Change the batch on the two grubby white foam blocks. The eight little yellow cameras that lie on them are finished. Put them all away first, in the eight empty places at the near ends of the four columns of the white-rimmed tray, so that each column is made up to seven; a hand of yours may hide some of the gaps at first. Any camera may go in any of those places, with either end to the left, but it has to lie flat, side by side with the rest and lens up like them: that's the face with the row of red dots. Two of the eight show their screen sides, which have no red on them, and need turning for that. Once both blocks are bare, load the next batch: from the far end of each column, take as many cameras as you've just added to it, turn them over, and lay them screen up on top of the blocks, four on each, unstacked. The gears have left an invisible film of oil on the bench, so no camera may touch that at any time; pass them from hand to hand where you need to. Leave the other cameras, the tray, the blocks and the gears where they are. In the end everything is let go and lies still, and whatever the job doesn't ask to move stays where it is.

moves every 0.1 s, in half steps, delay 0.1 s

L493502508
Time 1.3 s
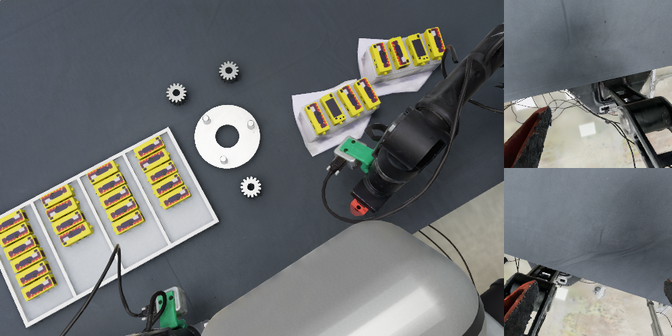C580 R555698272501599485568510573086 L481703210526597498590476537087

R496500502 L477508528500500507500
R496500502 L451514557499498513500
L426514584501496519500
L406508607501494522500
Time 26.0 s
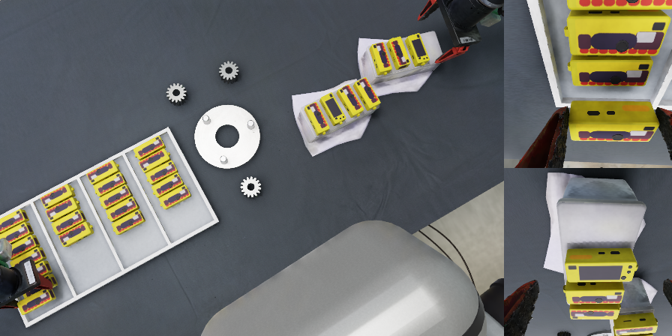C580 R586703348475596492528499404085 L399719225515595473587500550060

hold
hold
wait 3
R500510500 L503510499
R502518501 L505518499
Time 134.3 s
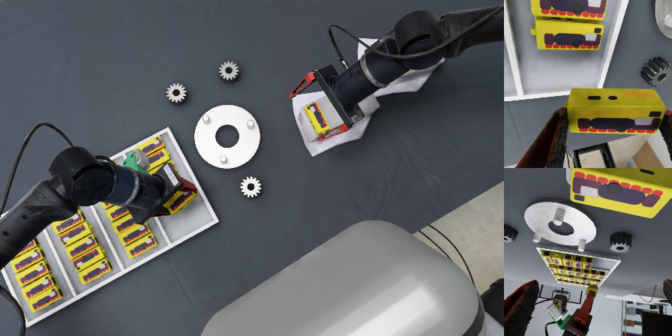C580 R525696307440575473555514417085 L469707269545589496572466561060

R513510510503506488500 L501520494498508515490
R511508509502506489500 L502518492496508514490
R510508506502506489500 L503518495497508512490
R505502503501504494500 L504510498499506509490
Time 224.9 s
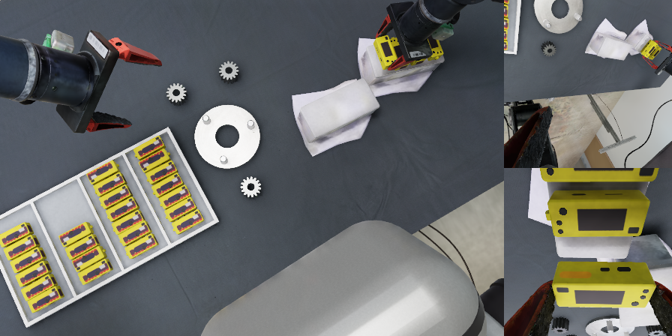C580 R564703342474596492527499404060 L466639296559580514550451571086

R503502499
R503502499
R503504499
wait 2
L496508502502502501500
L483532506503502506500
L464570509503504515500
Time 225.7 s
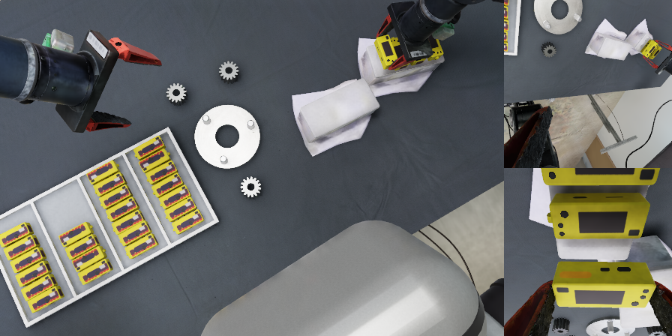C580 R564703342474596492527500404060 L465639297558580514552450570086

L448608509500506521500
L436640507498506524500
L427664502498508527500
L423676493496512530500
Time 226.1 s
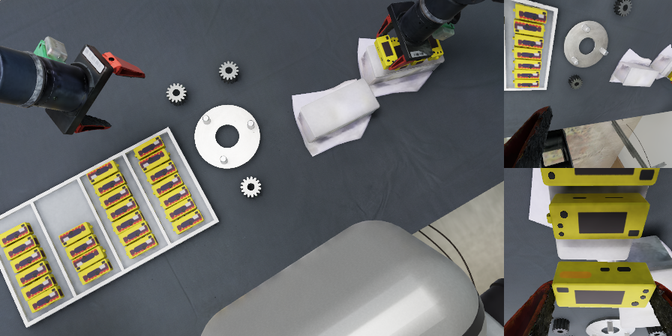C580 R565704342474596492527500404060 L454658300543589515563458565086

L419686481493512533500
L420684470490514533500
L426678460489516531500
L435664453488514528500
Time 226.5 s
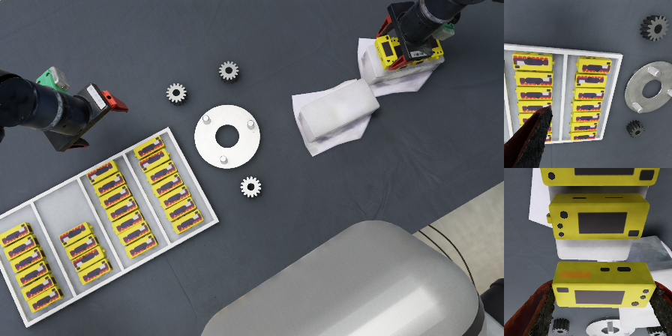C580 R565704342475596492527500404060 L437690298520597510578478558086

L444646449488514525500
L453620450487512523500
L464592458488508516500
L480560470492504509500
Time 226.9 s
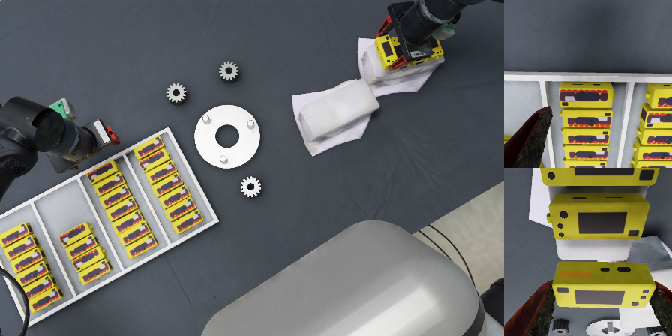C580 R565704342475596492527499404060 L425713291503600503586496551086

L494532483
L499514490
L500508496
L500506496
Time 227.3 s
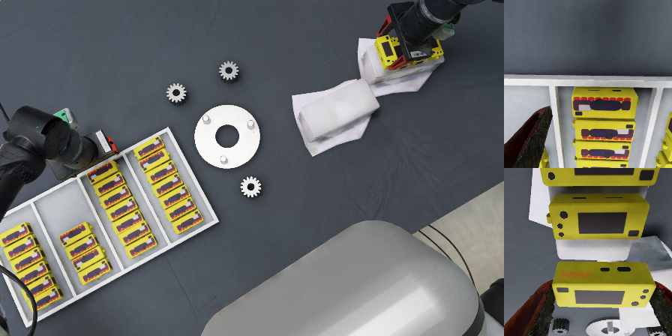C580 R565704342475596492527499404060 L424718288500600501587500550086

L499506495
L499506495
L500506496
L500504496
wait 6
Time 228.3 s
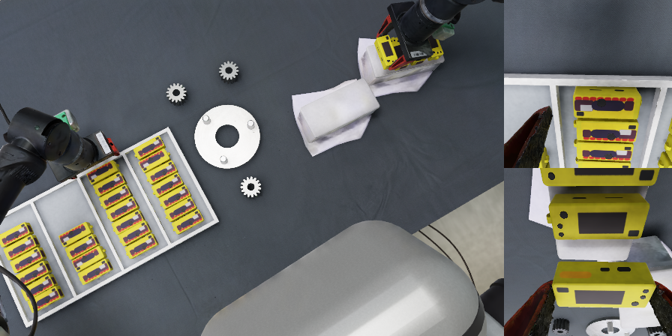C580 R565704342475596492527499404060 L423719288500600500587500550086

hold
R499506502 L501508498
R498512503 L501516498
R498516503 L503520499
R496516502 L503520499
R497518501 L501522503
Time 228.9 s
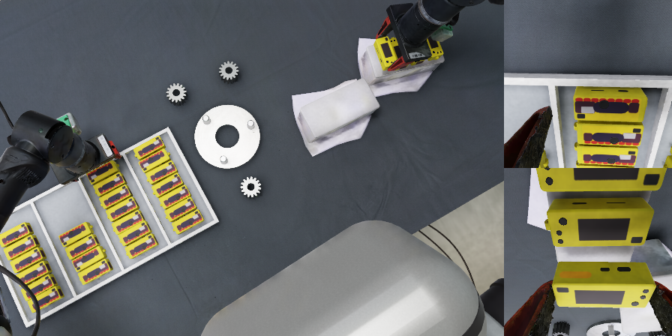C580 R565706342475596492527499404060 L423722287499600500587501550086

R497520501 L502522504
R499520502 L504522505
R499518502 L507520504
R499512502 L507514504501502498487
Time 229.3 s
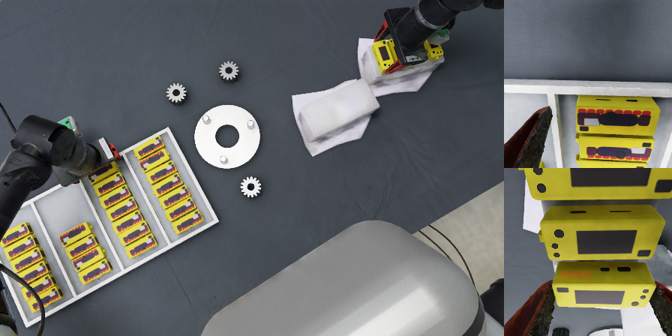C580 R565709342475596492527499404060 L423725286499600500587501550086

R497506501 L506506506501502498487
L505502507501500498492
L505500507
L506500506
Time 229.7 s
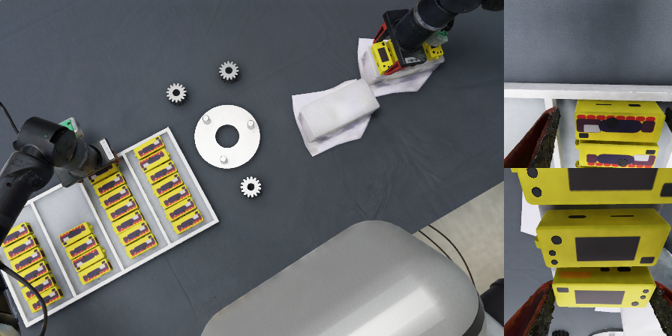C580 R565710342475596492527499404060 L423727286500600500587501550074

L506500506
R499504502 L504502505
R499506502 L503506502
R500504500500500500514 L502504501500500500473
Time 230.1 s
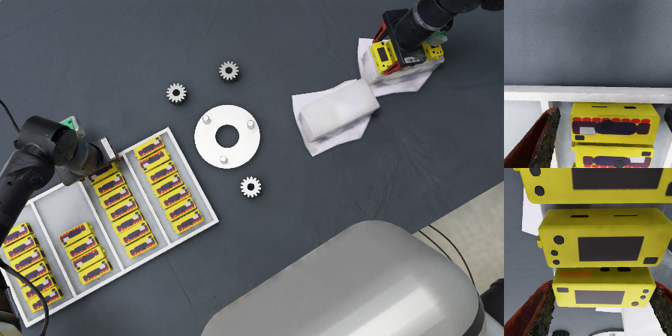C580 R564711342475596492527499404060 L423727287500600500587500549074

R500500500500498500513 L501504498500500500473
R500500500500500500510 L500500500500500500484
L500500500500500500488
L500500500500500500488
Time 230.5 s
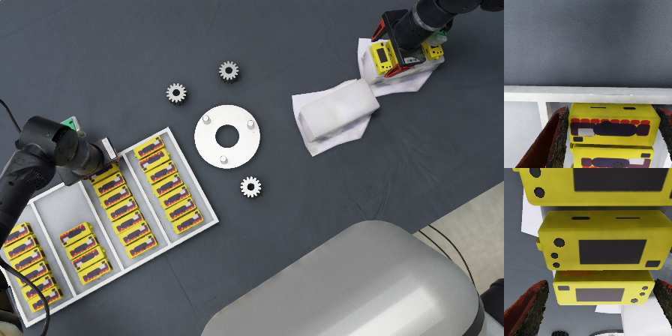C580 R564711342475596492527499404071 L423727287500600500587500549060

L500500500500500500488
R500492500 L499488502
R500482500 L498476503
R500472500 L497460505
R500464500 L493448508
R488464497498496511500 L498444515501494494490
R478468494496492523500 L506450517502488485490
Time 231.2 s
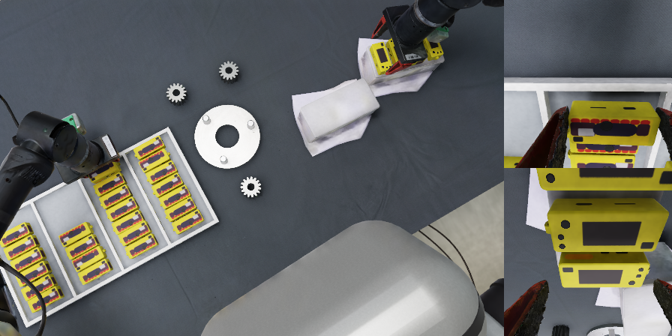C580 R563707342474596492528499404071 L425723288502600499587499549060

R460466493494490531515 L521448524502482476490
R452460495493492535515 L531444530502478473490
R445458496492490537509 L536438534503476471490
R446458494492490537500 L540438539504478472490
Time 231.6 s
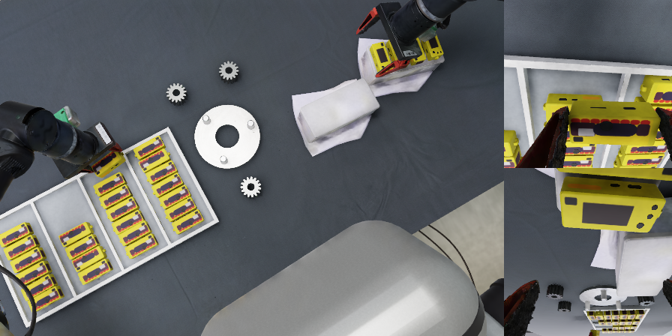C580 R555700340455588484536502407085 L431714290519598500579485560060

R443458495492490537500 L541440537504478472490
R441460491492490537500 L540440535503480471490
R439462490491488536500 L540440535503480471490
R439462490491488536500 L539440536503478471490
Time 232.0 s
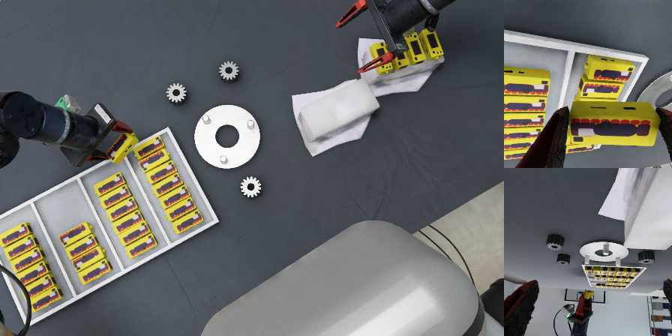C580 R544691338435572476542508409085 L440705296539592505564469570060

R439464490491488536500 L542440536503478471490
R440466488491488536500 L543442534503478471490
R440466488491490536500 L543442534503480471490
R437466489491488536500 L541442533501480470490
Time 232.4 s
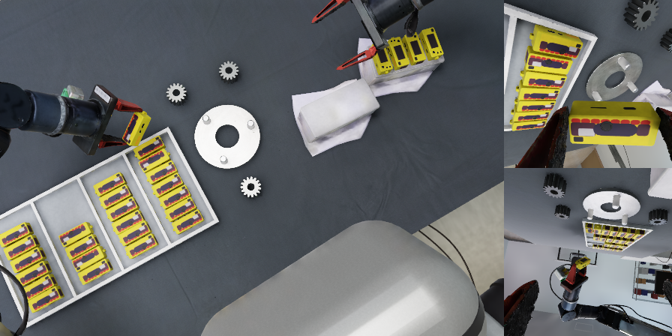C580 R532683336421551466547515413085 L449695302556582513544457578060

R438464487489488535500 L541442533502478469490
R437464485489486535500 L542442531504478470490
R438464483491486536500 L541442528503480471490
R437466485491486536500 L538442526501480470490
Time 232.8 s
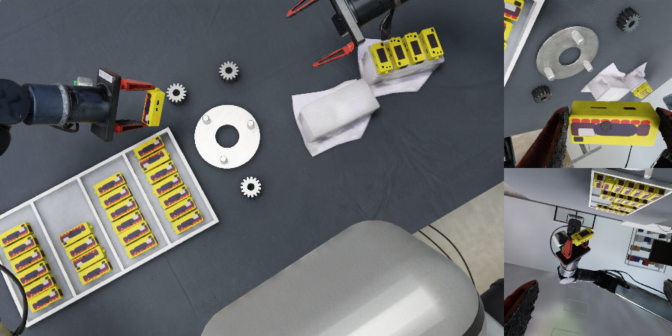C580 R521675335414527458549523416085 L458685309570568523522449583060

R437466485491486536500 L537442528501478470490
R436464484491486536500 L538442526501478470490
R437462482489484535500 L539442525503480471490
R436462484491484536500 L539444525501480470490
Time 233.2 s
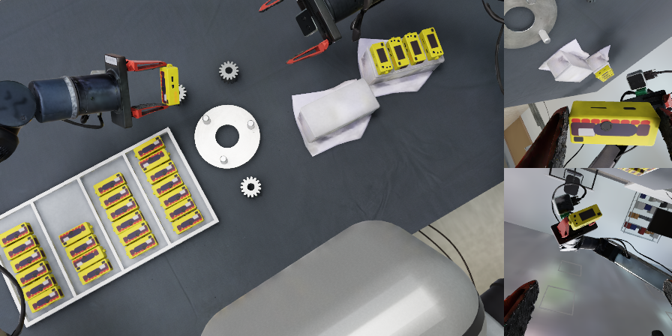C580 R509668333414503449549531419085 L467675315578552535498446584060

R436464484490486538500 L539446525502480469490
R434464483490486538500 L540448523502480469490
R435464481490484538500 L541450521499480469490
R435462481491484539500 L541452521499480469490
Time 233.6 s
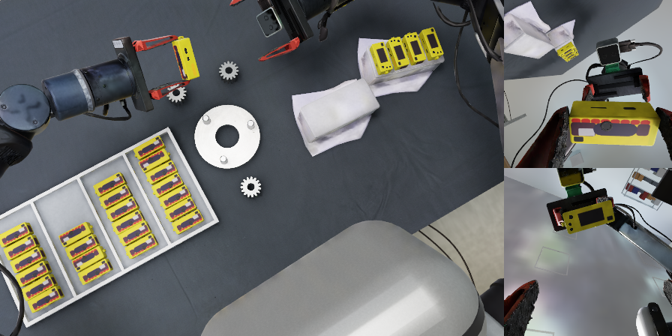C580 R498660331421478442547539421085 L475663321581534548474448581060

R447470483493486533500 L532464516500482472490
R460480486493488528500 L523476509500484477490
R477492491495494516500 L509490501498492487490
R488500493499498506500 L499498497
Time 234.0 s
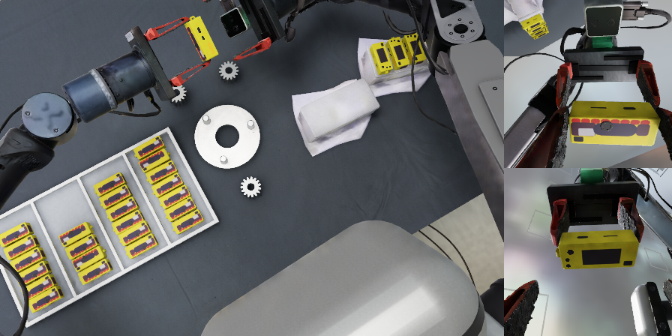C580 R490655329433460437545545423085 L481657325579520557456454577060

L494498499
R503500502 L494498499
R505500503 L495498497
R503500502 L495498497
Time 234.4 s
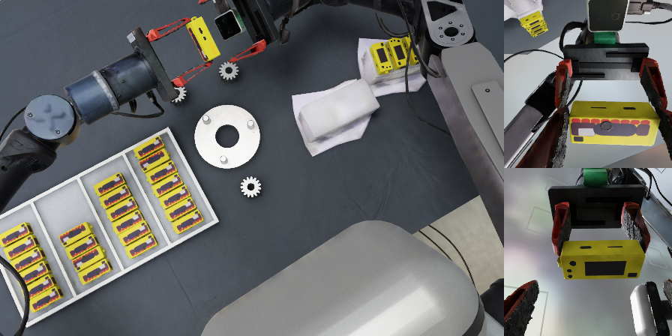C580 R489655328434459437545545423085 L482657325579520557456454577060

L496498500
hold
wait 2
R488496493
R463492476501500503500
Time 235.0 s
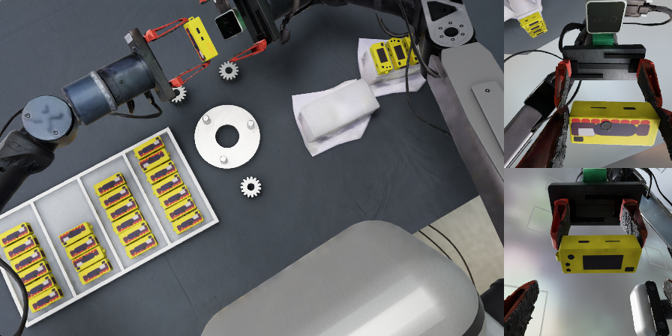C580 R489655328434458437545546423085 L481657325579520558455455577060

R455490470
R468490475
R486494488
R495496497
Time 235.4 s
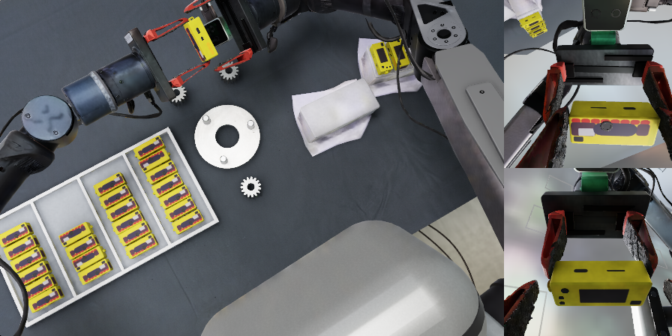C580 R483654324435458437545546423085 L481657325579520558455455577060

R498496499
R498496499
hold
hold
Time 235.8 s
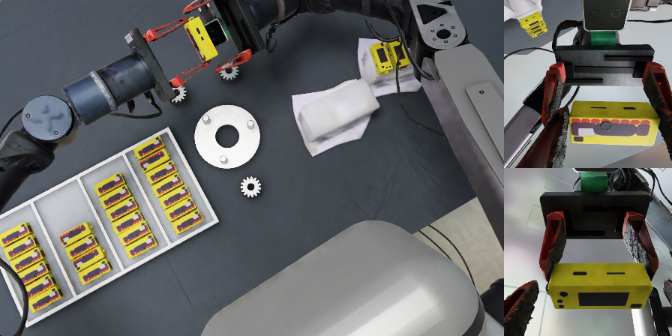C580 R483654324435458437545546423085 L481657325579520558455455577060

hold
R499498502502500501461
R499498502501500503461
R500500500499500502473
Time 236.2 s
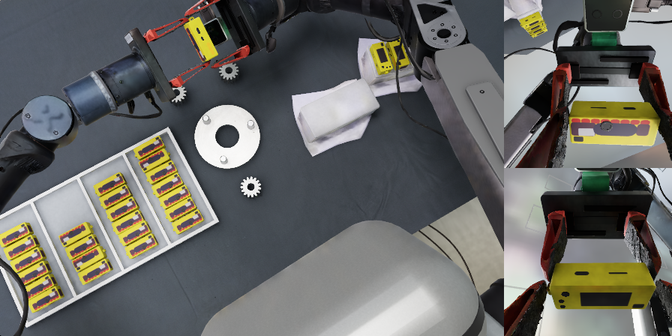C580 R483654324435458437544546423067 L481657325579520558455455577060

R500500500500500500488
R500500500500500500487
R500500500500500500487
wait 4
L498500499500500500528
L498500499500500500528
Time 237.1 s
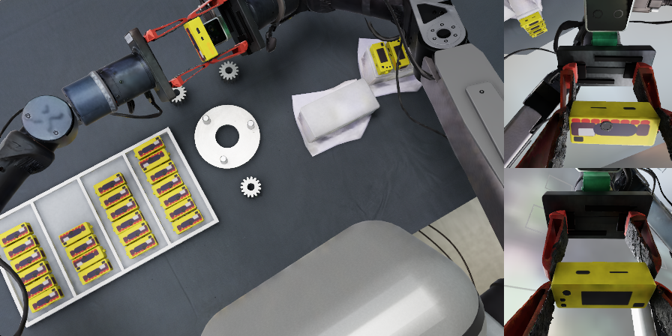C580 R483654324435458437544546423060 L481657325579520558455455577063

L498500499500500500520
L496500500
R509502505 L489498496
R516504512 L483496490
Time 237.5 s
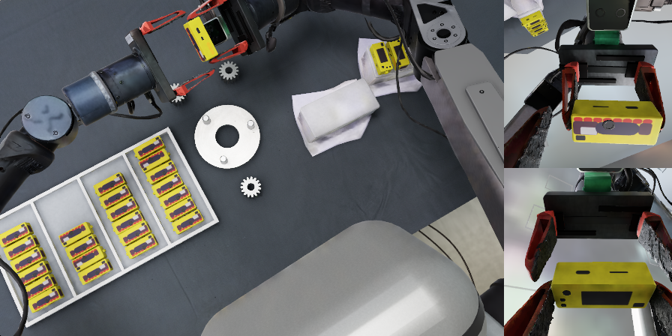C580 R483654324435458437544546423060 L481657324580520557455455577086

R520502514503502490490 L477494487501506510500
R519502515506506478490 L478492485501512519500
R522492517512510468490 L477482491502516529500
R524482518514512464490 L475476495503520534500
